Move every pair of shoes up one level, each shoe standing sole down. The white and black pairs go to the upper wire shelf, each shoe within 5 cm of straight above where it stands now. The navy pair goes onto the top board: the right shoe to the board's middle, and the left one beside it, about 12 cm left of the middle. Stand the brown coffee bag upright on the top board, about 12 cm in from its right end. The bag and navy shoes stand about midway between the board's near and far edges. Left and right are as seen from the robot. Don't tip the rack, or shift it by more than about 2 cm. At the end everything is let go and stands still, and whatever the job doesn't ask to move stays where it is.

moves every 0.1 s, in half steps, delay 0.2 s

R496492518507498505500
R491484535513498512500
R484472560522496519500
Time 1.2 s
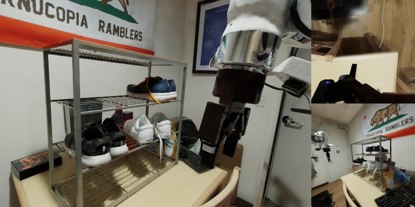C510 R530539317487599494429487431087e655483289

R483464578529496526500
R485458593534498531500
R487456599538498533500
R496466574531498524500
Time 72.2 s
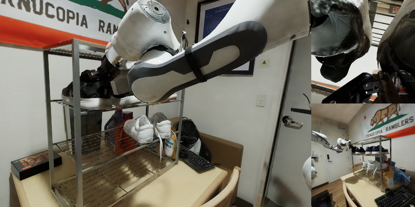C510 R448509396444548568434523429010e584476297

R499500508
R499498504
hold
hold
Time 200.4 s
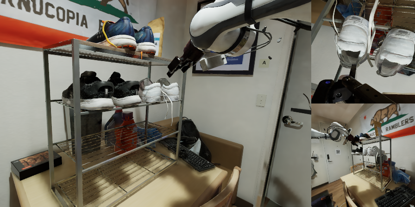C510 R520497425462563568428525436087e600477279

R496502501
R496502501
R496500501
hold
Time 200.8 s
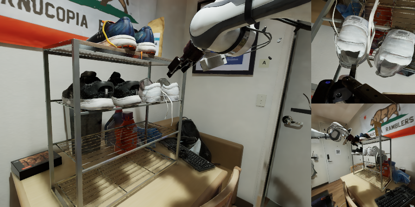C510 R520498425462563567428526435087e600477279

hold
hold
hold
hold
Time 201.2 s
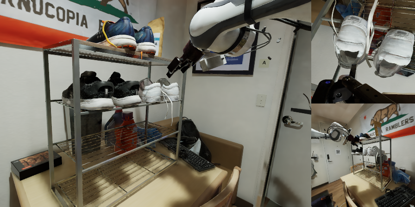C510 R519498425462564567429526435087e600477279

R499498504
hold
hold
hold
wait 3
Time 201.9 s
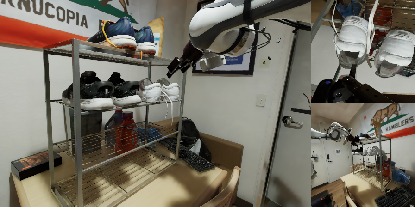C510 R519498425462564567428526435087e600477279

hold
hold
hold
hold
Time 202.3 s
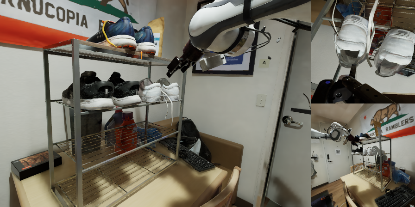C510 R519497425462563567428526435087e600477279

hold
hold
hold
hold
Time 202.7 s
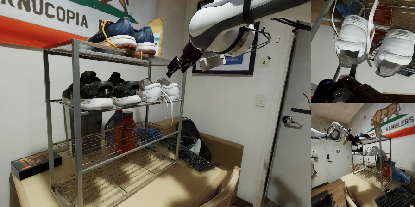C510 R519498425462564567428526435087e600477280

hold
hold
hold
hold
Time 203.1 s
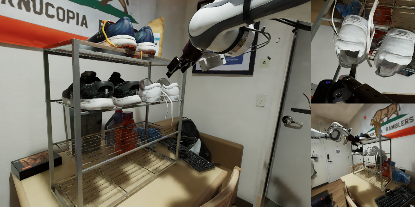C510 R519498425462564567428526435087e600477280

hold
